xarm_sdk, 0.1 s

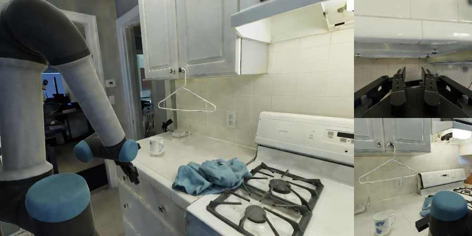R 322 194 4, 26 -15 -95, -13 -98 12, 34. Camera -85 -446 443, 74 64 -21, 65 -76 -6
arm.set_servo_cartesian([321.8, 193.7, 4.1, 173.0, -15.9, -5.8])
arm.set_gripper_position(340)

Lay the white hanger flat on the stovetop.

arm.set_servo_cartesian([408.9, 206.8, 87.1, 178.9, -27.9, -6.3])
arm.set_gripper_position(343)
